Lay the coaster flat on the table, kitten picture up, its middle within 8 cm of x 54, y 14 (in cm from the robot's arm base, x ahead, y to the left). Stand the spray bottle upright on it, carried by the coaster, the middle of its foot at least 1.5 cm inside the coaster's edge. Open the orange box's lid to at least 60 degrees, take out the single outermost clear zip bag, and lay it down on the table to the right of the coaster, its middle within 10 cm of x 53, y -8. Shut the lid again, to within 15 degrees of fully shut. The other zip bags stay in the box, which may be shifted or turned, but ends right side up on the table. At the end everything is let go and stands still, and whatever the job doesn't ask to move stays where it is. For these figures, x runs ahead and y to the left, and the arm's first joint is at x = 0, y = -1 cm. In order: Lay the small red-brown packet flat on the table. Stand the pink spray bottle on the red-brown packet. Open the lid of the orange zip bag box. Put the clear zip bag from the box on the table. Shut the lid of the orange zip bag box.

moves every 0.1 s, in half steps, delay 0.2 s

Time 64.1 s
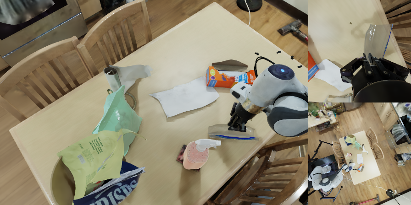C563 R581720333485598487494486401017e664579292

R501394508
R512374512504502497500
R522382543508502499500
R530400569512502500500
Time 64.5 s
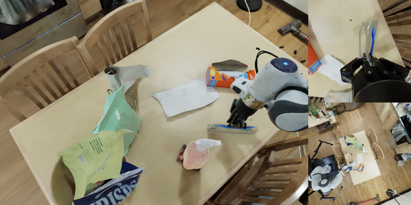C563 R579712334482597486494484401017e666576291

R532436584514502502500
R529468593512504502500
R521488596511504505500
R516498601511504505500
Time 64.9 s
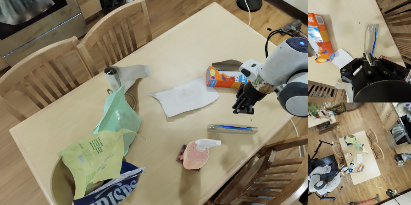C563 R582698344481598491493490401017e670569287

R510506604511504507500e489534522
R509512608511504507500
R507514610511504509500
R502514613513504508500
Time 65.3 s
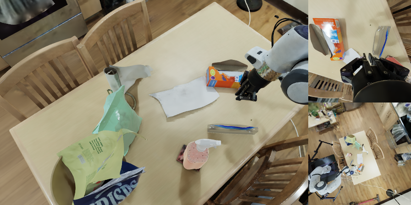C563 R586696357478597497491495401017e671571288

R500514613513504508500
R498514615513504508500
R498514615515504508500
R498514617515504508500
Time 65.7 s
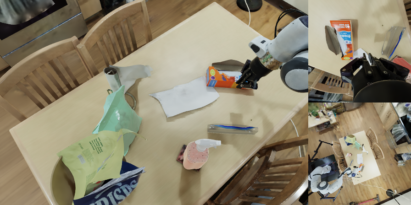C563 R589696372474597502490499400017e672577290

R494514588511502507500
R494514588511502507500
R497514593511504507500
R499512605513504506500
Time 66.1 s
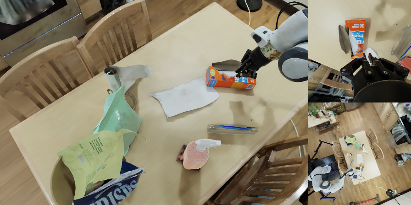C563 R590696385470595507489504401017e672585293

R502512613515504506500
R502514615513504506500
R501516611513504506500
R498516587508504503500
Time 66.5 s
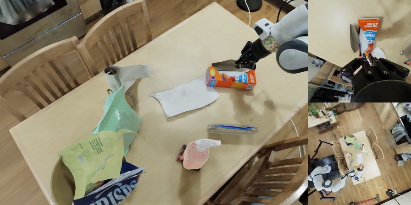C563 R592696398466593513487509401017e671592296

R494516576508502503500
R491512566506502503500
R492510562506502503500
R491508554506502501500
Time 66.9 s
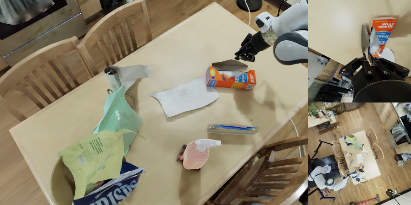C563 R593698409464592517485513402017e668600298

R492506547506502501500
R491506540
R491506536
R490506532504502501500
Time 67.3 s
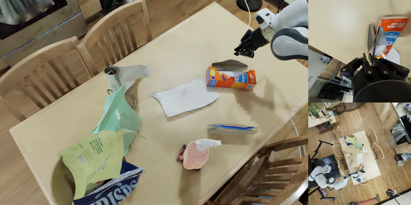C563 R594698416463591520485515402017e664605299

R490504532
R490506530
R489504524
R488504518
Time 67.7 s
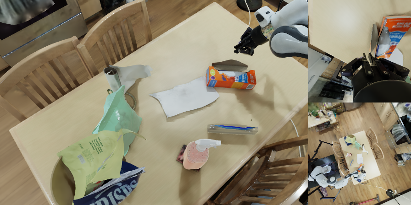C563 R595698419462590521484516403017e662608299

R488504512
R489504510
R489502508
R489502508
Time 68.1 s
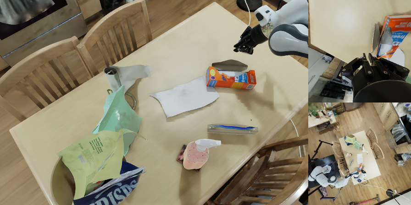C563 R595698421462590522484516403017e661610299

R491502505
R495504505
R501504504
R504504501
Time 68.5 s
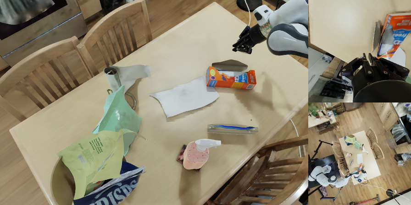C563 R593698421462590522484517403017e659611299

R506502501
R504500499
hold
hold
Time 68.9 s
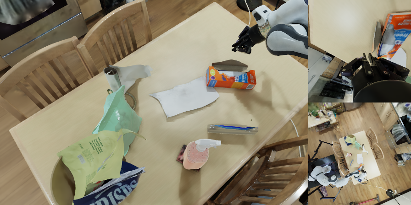C563 R593699422462590522483517403017e658612299

hold
R498512514514506498500
R498524529530512498500
R495554525530512498500
R495580507522510499500
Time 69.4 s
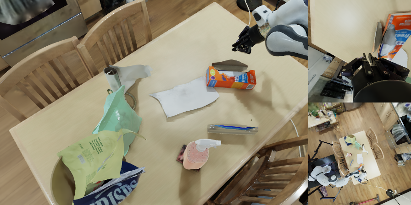C563 R593699424462589526483520404017e658612299

R494572497514506500500
R495568493508506501500
R495562491506504501500
R497540492504504501500
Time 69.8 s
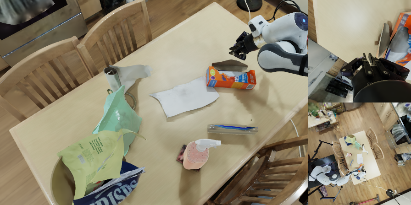C563 R593710425465586536480530407017e657617299

R495520495504504501500
R495504495504504501500e500490502
R495496495504504499500e502480502
R494494487
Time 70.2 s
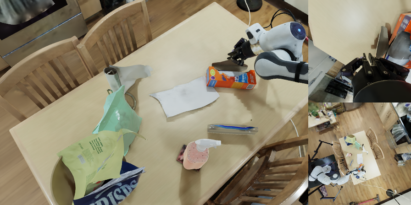C563 R593716423465586536480531407017e656620299

R493488479
R493480467495502493500
R492474457490500483500
R491470447485498476500
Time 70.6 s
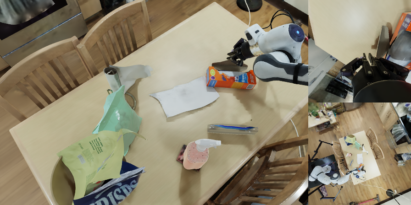C563 R592716423466586538480533408017e655619299

R491468439482498472500
R495472434481498468500
R499478432481500466500
R504490431482500472500
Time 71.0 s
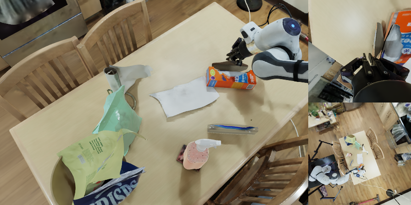C563 R590712419473591533484529406017e653612299

R504496431485500478500
R509504432488500484500
R511510436490500487500
R512510442493500491500
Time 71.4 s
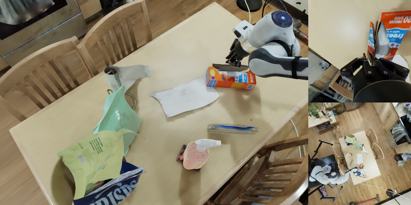C563 R588710412484595525488523403017e649604298

R511508452495502493500
R510506456497502494500
R508504458
R506504459
